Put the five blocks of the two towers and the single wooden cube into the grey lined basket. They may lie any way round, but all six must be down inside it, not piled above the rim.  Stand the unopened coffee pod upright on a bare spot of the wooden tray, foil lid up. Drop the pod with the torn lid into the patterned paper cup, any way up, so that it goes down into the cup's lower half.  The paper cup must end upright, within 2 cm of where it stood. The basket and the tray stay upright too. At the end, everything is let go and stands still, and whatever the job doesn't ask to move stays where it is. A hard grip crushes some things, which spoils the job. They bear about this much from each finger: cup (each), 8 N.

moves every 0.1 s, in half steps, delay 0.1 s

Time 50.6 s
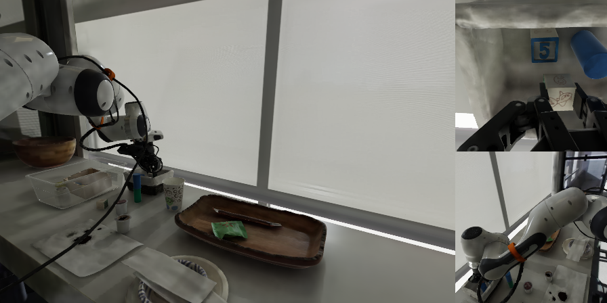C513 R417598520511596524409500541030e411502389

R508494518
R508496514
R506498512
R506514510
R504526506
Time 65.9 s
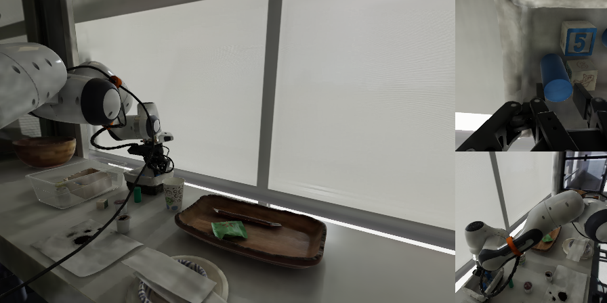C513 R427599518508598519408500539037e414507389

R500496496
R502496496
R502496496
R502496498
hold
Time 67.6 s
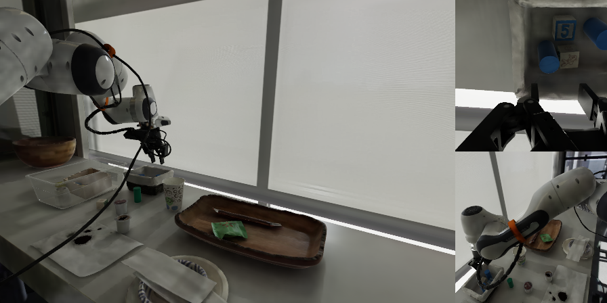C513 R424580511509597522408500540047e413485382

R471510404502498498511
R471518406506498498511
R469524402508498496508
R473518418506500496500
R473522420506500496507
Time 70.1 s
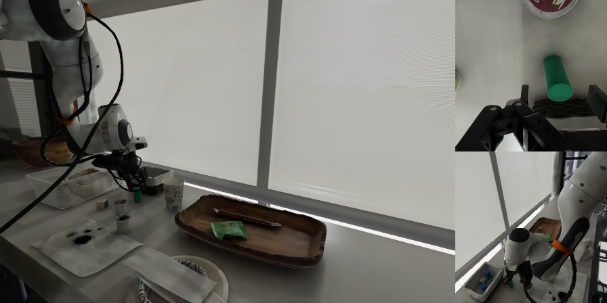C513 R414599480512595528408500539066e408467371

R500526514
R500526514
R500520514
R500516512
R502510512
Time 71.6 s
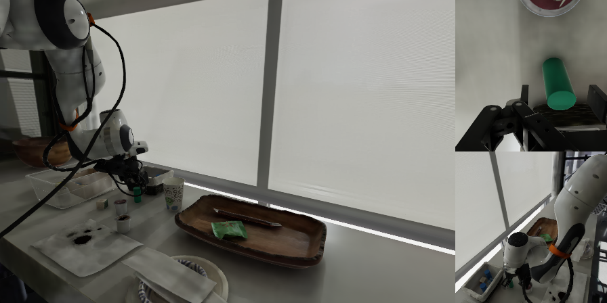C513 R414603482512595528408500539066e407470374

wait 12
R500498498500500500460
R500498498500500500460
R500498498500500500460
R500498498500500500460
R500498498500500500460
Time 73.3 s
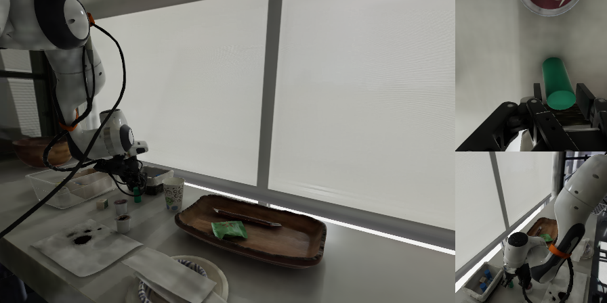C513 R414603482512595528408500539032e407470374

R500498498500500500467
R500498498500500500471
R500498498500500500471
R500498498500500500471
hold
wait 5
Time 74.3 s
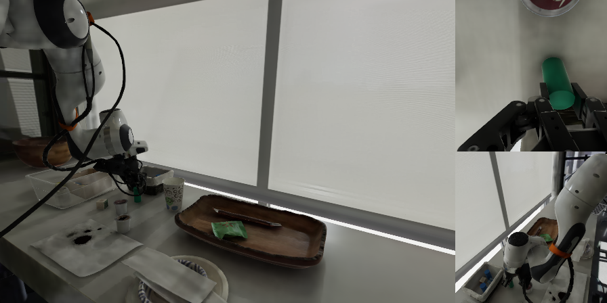C513 R414602482512595528408500539029e407468372

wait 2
R500478500
R500454500
R500416498
R500388494
R498370496
R496362502
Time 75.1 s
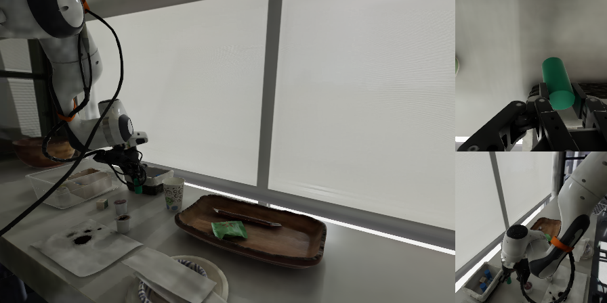C513 R414588484513594531408500540029e407464369

R494390524494498502490
R491420548494496504490
R491450566494496504490
R491482588496496504490
R491504602496496504490
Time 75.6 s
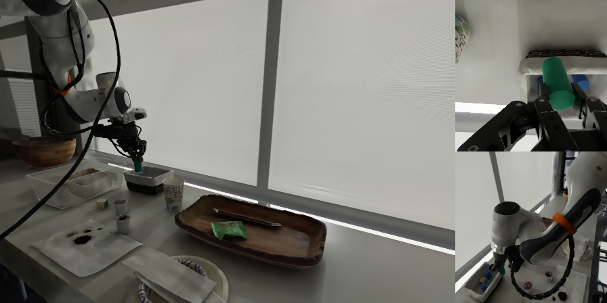C513 R413568491515594531408501540029e407461365

R489520610496498504490
R487532618496498504490
R487536622496498504490
R485538622496496504490
R485546620496496504490
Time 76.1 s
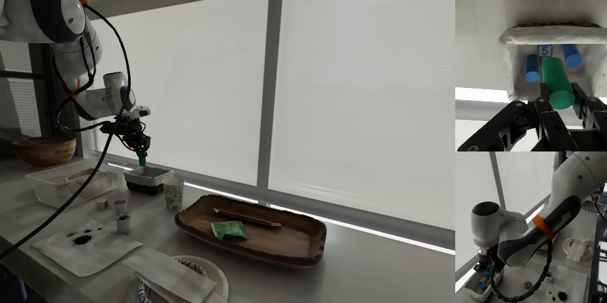C513 R413570508515594531409502541029e407472375

R483554620498496506490
R483556608498496506490
R483566590498496506490
R485576574498496506490
R487562552498496506490
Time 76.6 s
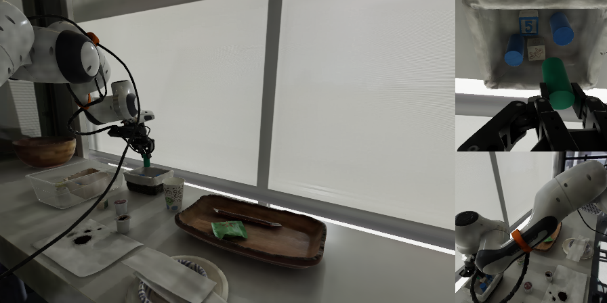C513 R412579521515594531409502541029e406488384

R490544536496496506490
R490524524496496506490
R490512518496496506490
R490510512496496506490
R490512510496496506490
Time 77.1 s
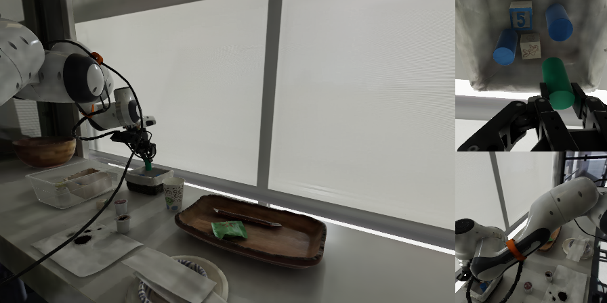C513 R411582524515594530408502540029e406496387

R492528512
R496538514
R500542514
R500538516
R500528518506500502490
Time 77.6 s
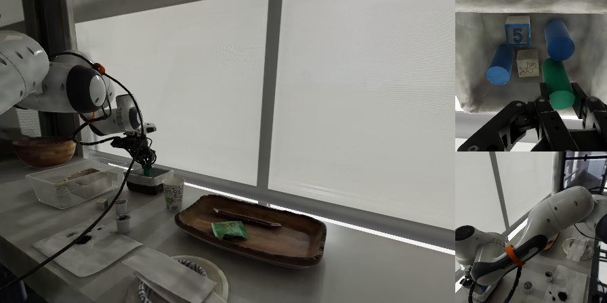C513 R410592523513596526408502539029e406502389

R502514520508500502490
R502506522510500500490
R502500522510500500490
R504500520508500500490
R504496520508500500490
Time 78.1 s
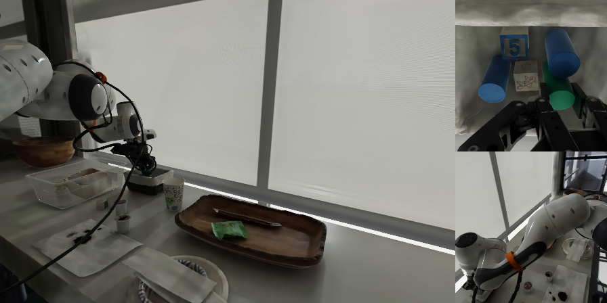C513 R410598523513596526408502539029e406506390

R504496520508500500490
R504498520508500500490
R504498520508500500490
R504494520508500500490
R504488520508500500490
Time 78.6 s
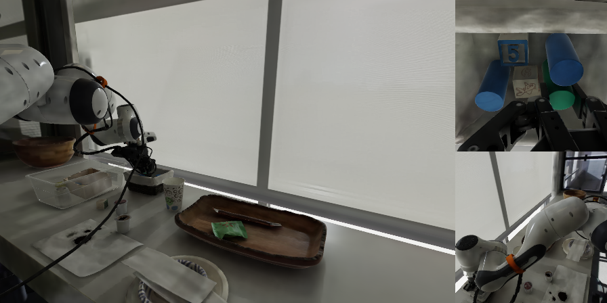C513 R410600523513596526408502539029e406508390

R504486518508500500514
R504486518508500500509
R504486516508500500509
R504486516508500500500
R506488514506500500500
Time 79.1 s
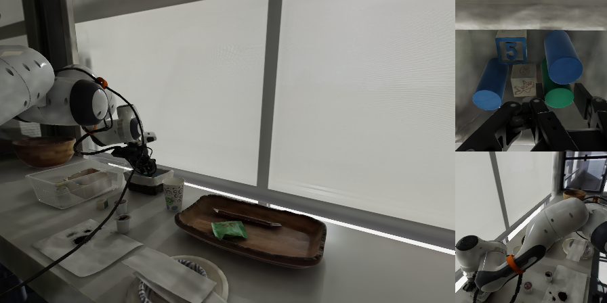C513 R410599524512595528408501539038e406508390

R506490508
R506494504
R504496502
hold
hold
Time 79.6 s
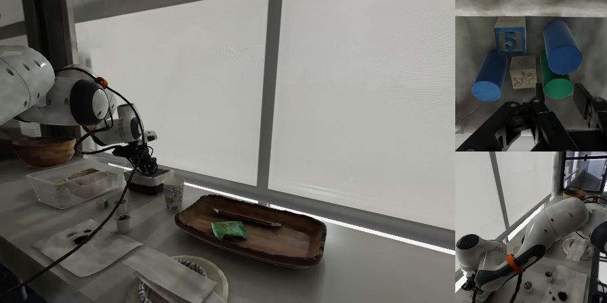C513 R410598525513595530408500539038e406508390

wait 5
R498474498
R498446498
R488418470
R477398440
R465420406492494500506
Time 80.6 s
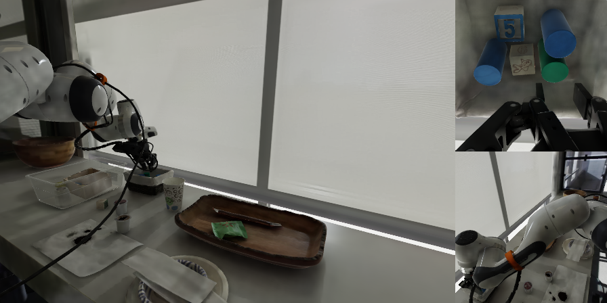C513 R410590526512594532408499538038e406502388

R457446382486490502506
R453474366482484502500
R463490386484486502500
R465502386484482502507
R463508384484478502507
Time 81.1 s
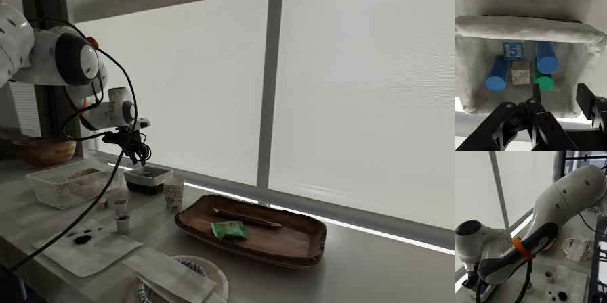C513 R403584511509596525405501531049e405483382

R459510378482474504505
R467506398486480504500
R467504398486480504507
R465506394484478504507
R459510386482474504505
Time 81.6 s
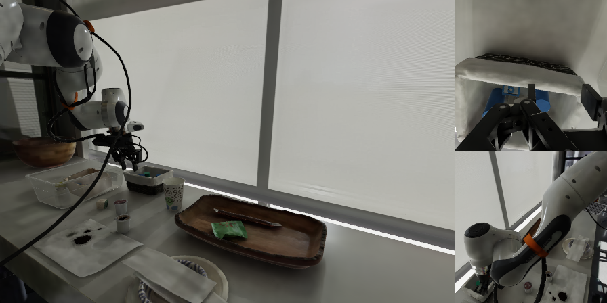C513 R397587496505598517402502518058e406475377

R467504404486480504500
R467508402486480504507
R467510396484478504507
R463516388482474504505
R471510404486480502500
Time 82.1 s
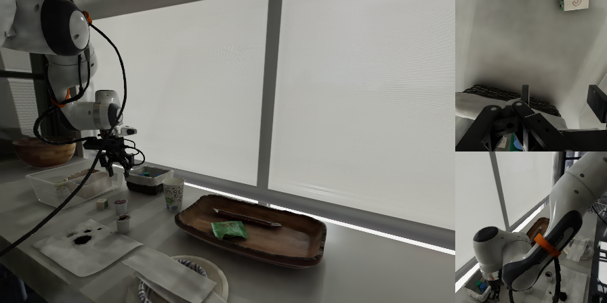C513 R392591484501600510400501506065e406470374

R471518406490486502500
R471524404494490502500
R469532402496492502500
R477524418498494500500
R483528432
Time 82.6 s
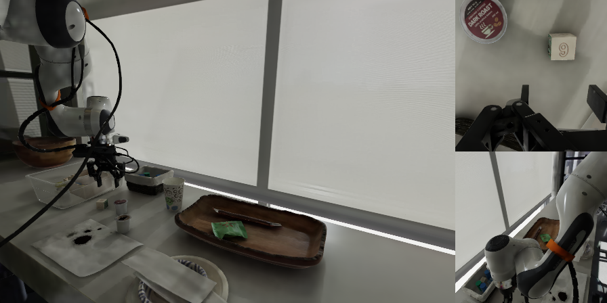C513 R386598471499600505400499500065e406467372

R487530446
R488532454
R490522464
R494512474
R496504482
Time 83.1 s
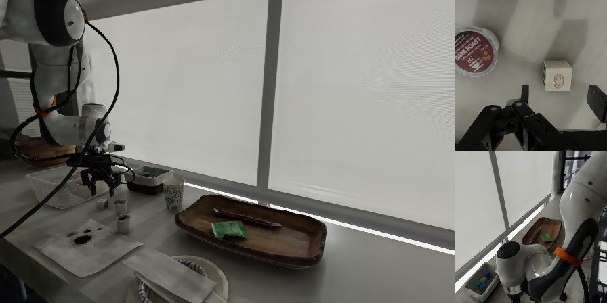C513 R385603466498600505400498499065e406467371

R496500486
R496500486
R496500486
R496500486
R500508488
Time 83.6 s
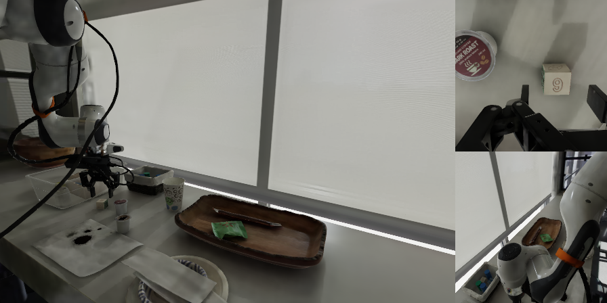C513 R384604465499600505400499499065e406467371

R502514492
R504516496
R504520500
R502516502
R500520504
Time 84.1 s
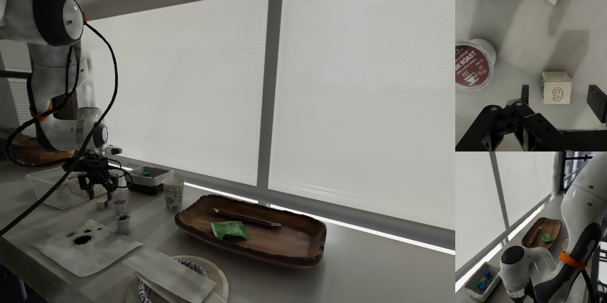C513 R385606464500600505400500499065e405467371

R500522504
R500526506
R500524506
R500520506
R500514508
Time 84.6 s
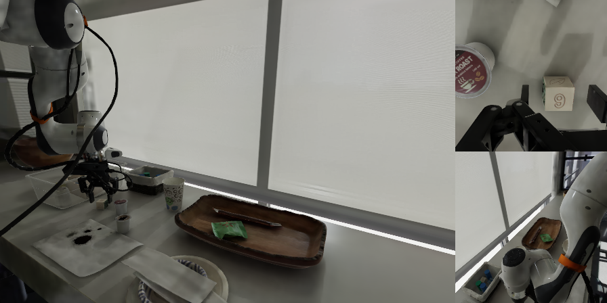C513 R385609463500600505400500499065e405468372

R500508508
R500506510
R500506510
R500506508
R500506508
R500504508
R500502508
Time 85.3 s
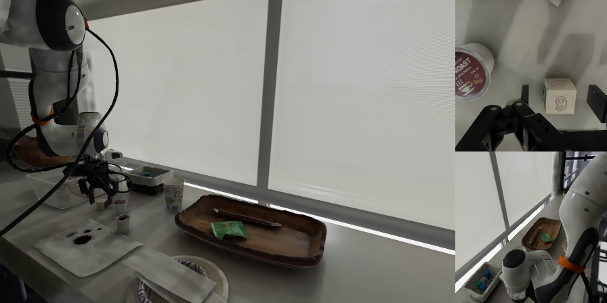C513 R385610464500600505400500499065e405469373

R500500506
R500500502
hold
hold
hold
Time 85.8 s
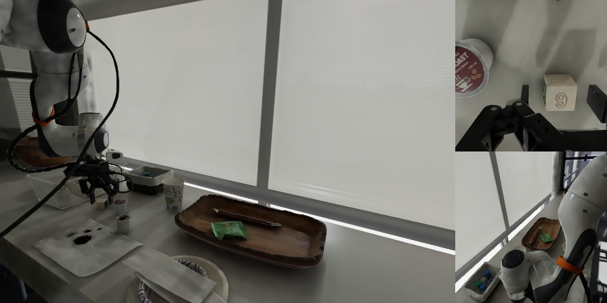C513 R385610465500600506400500499065e405470374

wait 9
R500498498498500500460
R500498498498500500460
R500498498500500500460
R498498500500500500460
R498498500500500500460
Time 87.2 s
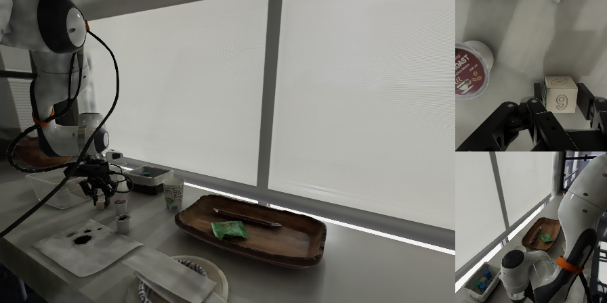C513 R385610464500600505400500499031e405470374

R498498500500500500468
R500498500500500500470
R500498500500500500470
R500498500500500500470
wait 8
R502472502
R504446504
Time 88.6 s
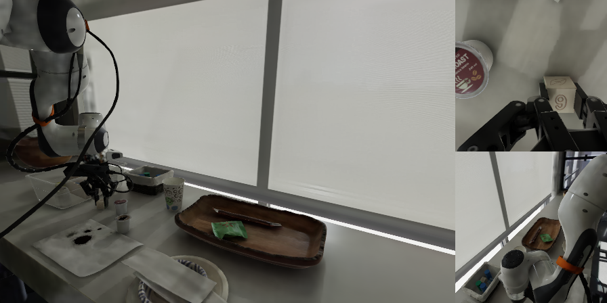C513 R385610464501600505400501499030e405469373

R520412526
R534390546
R553392573500512504490
R567404589500526506490
R565434591500530508490
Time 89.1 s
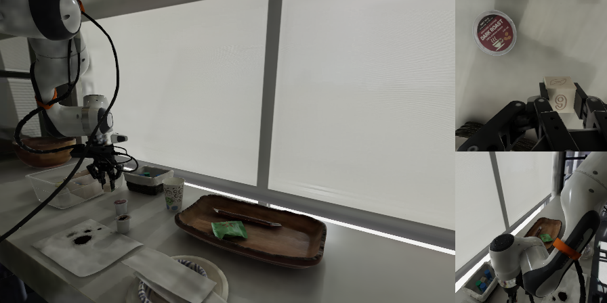C513 R392590473503600506400503505030e406465370

R559458587500530506490
R551478585498530506490
R531498568498524506490
R531504572500524506490
R537502578500526506490
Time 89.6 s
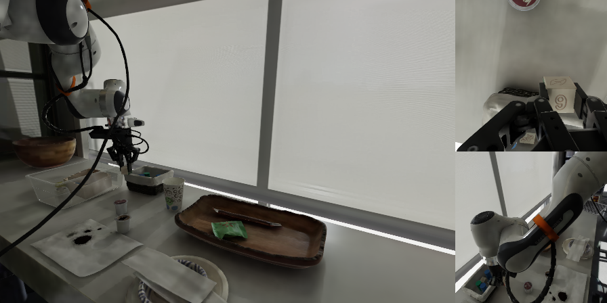C513 R403580486504600505402503521030e409468372

R545498586500530506490
R537500574500524506490
R539510578500520506490
R541520582500516506490
R549526593500516508490
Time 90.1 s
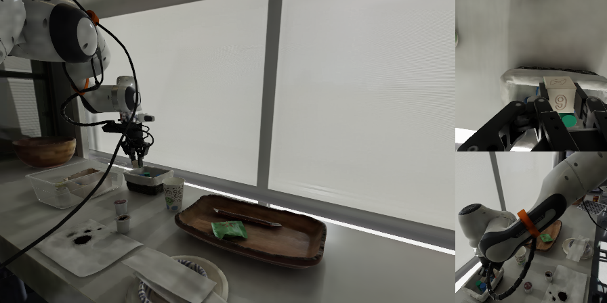C513 R412576497505600504406503535030e410478379

R537530576502512508490
R529554566502508508490
R521576554502504506490
R512568540502502506490
R508552530502500506490
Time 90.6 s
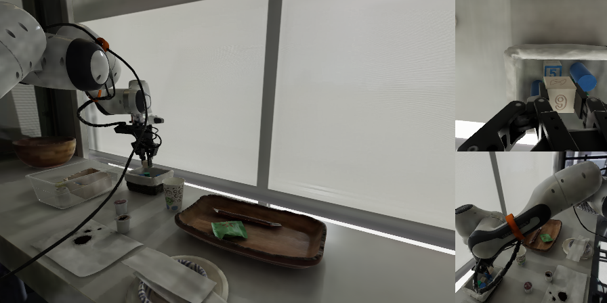C513 R417583505505600503408503539030e411489385

R506532522502500506490
R504518518502500506490
R504514514
R502516512
R504518510
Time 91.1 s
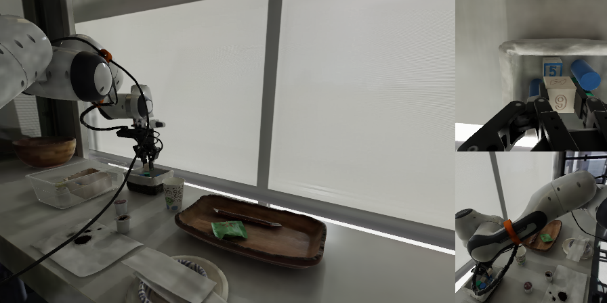C513 R417584507504600504408502540030e411494386

R504536506
R502546504
R500546504
R498540506
R498532508
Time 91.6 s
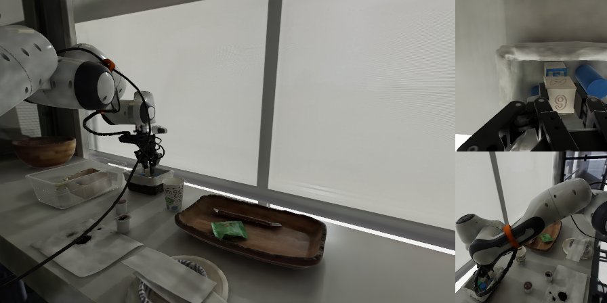C513 R418593507502600502408501539030e412499388

R498526510
R498520510
R498514510
R500512510
R500514508
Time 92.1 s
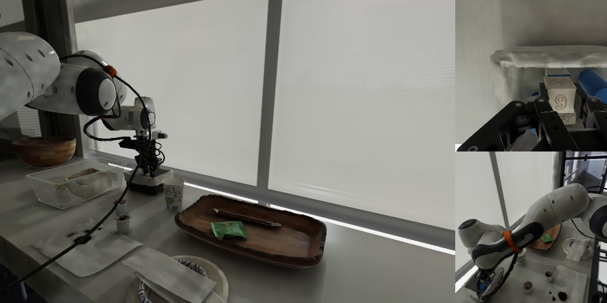C513 R418597507502600502408501539030e412502389

R498516508
R500514508
R500510508
R500504508
R500500508506500500514
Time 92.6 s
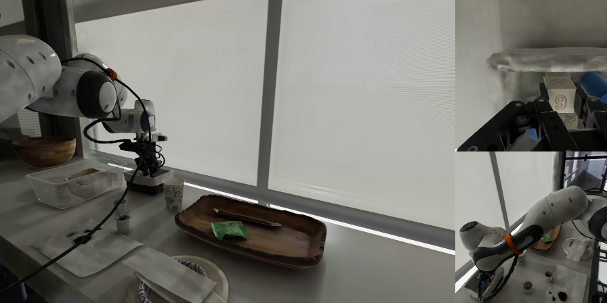C513 R418599507502600502408501539030e412503389

R500498508506500500508
R500498504504500500508
hold
R500502494
R500502492
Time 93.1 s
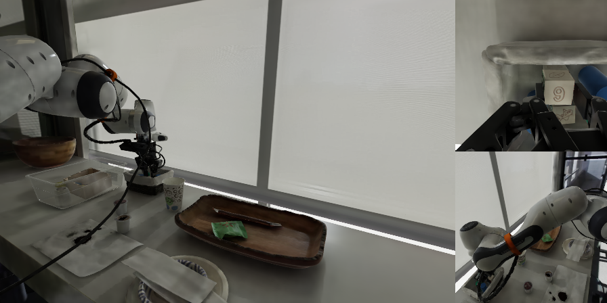C513 R418599509502600505408500539038e412503389

R500500492
R500496494
R500492494
R500492496
R498494496
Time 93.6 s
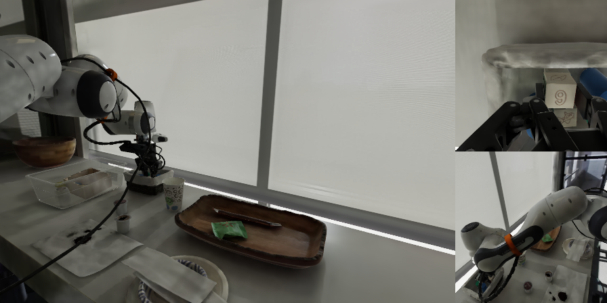C513 R418599508502600505408500539038e412502389

R498496498
R500500498
hold
hold
hold
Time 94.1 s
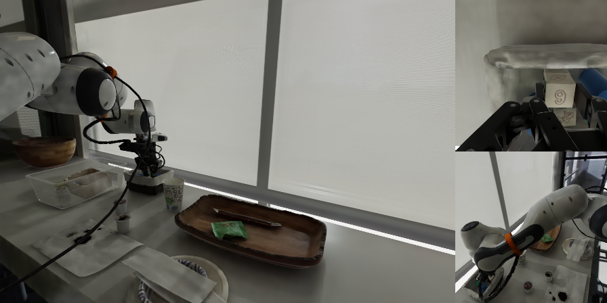C513 R418599508502600505408500539038e412500388

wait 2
R500472500
R500446500
R502416470
R503396436
R503416404494498500506
R503442386494496500506
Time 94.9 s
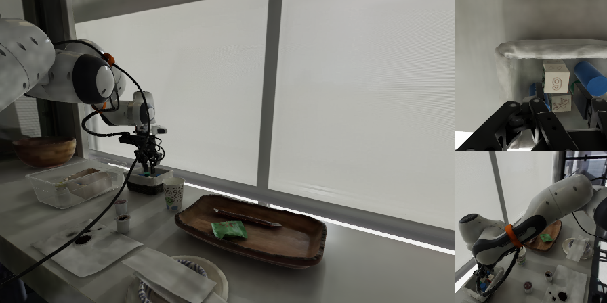C513 R419585503502600505408500539042e413489384

R501470376496494500500
R499490398
R499502398498494502508
R497504398498494502508
R497506394498492502506
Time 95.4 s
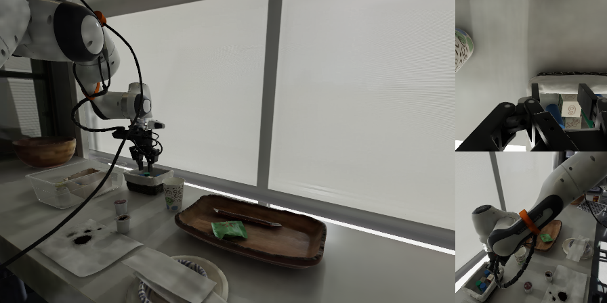C513 R420583487502600503407501537052e413472375

R495502414500494502500
R495500414500492502508
R493500412500492502508
R495504404500490502506
R493500424502492502500
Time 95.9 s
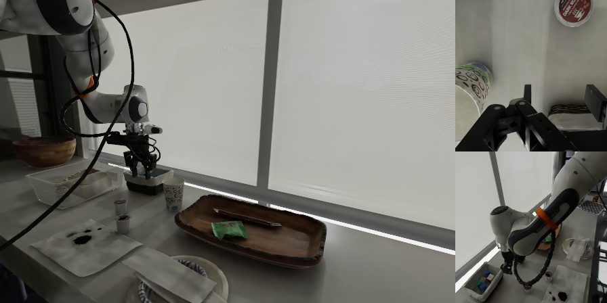C513 R421586471502600501406502534061e414462366

R493500422502492502508
R493500420502492502508
R493502412502492502507
R493500430502492502500
R493500428502492502509
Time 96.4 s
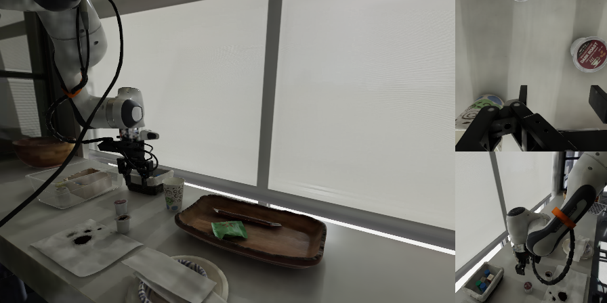C513 R422589453501600499405502531070e414455358

R495502426502492502509
R495504418502490502506
R495502434502492502500
R495506434504492502500
R495510432504494502500
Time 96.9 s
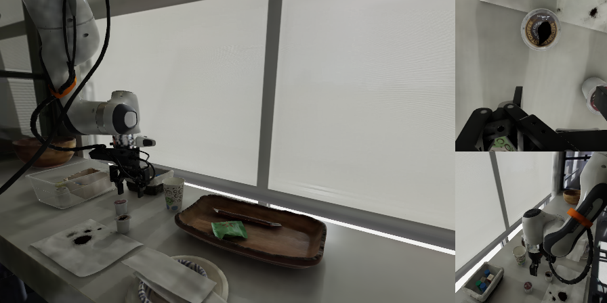C513 R423592440501600498404501529078e414451352

R495514428504494502500
R495510446504496502500
R494516460504496500500
R494520474504496500500
R496524482504496500500
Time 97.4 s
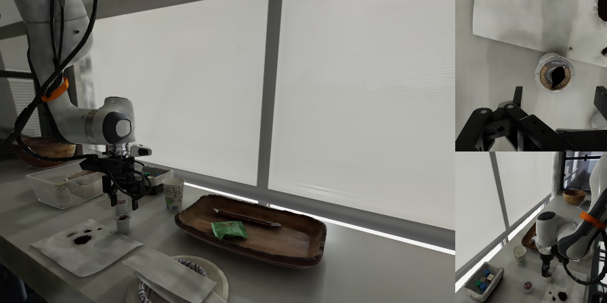C513 R423597427500600498404500528078e414448348

R498518494504496500500
R500508506504496500500
R500500516504494500500
R500498520504494500500
R498496520504496498500
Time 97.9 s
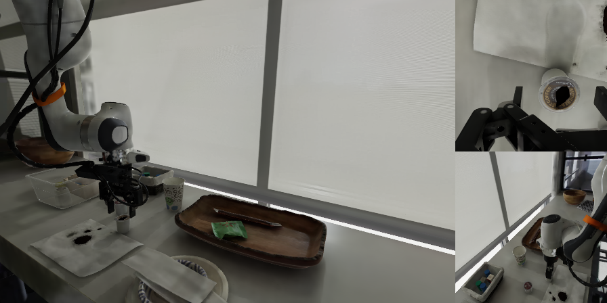C513 R423599424500600498404500528078e414448347

R498498520
R498498518
R498508514
R500516512
R502524510
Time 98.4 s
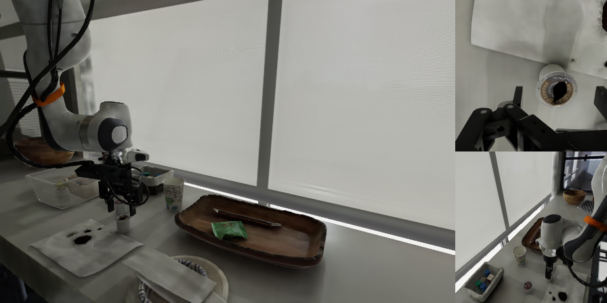C513 R422599425500600500403500526078e414448348

R502528508
R502528508
R504528508
R504526510
R506522510
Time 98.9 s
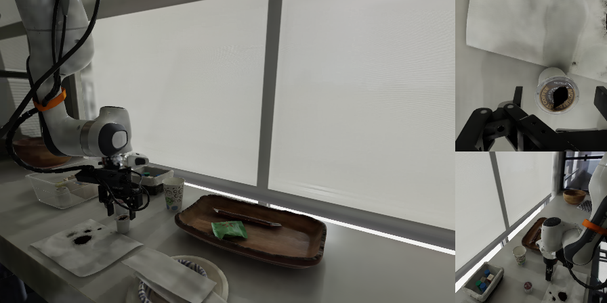C513 R422603425500600500403500525078e415450350

R506516510
R506512508
R506508508
R506506508
R506506506
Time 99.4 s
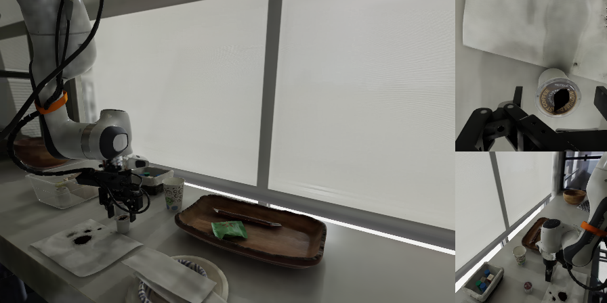C513 R422605426500600500403500525078e415451352

R504504504
R502504502
hold
hold
hold
